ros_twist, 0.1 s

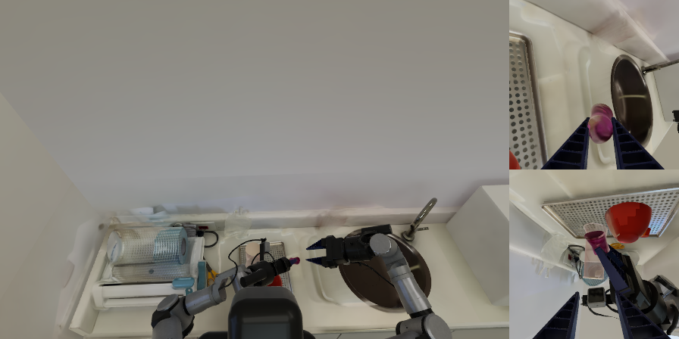R 397 -211 193, 19 78 -59, -98 16 -11, 42. L 408 -154 120, 53 -71 -46, -14 -61 78, 26. Camera -86 -21 1191, 69 1 -72, -2 -100 -3

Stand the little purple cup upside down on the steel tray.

right_twist: {linear: {x: -0.007, y: -0.016, z: 0.056}, angular: {x: 0.00, y: 0.00, z: 0.00}}
right_gripper: {position: 0.041}
left_twist: {linear: {x: 0.016, y: 0.017, z: -0.019}, angular: {x: 0.18, y: 0.07, z: 0.02}}
left_gripper: {position: 0.020}
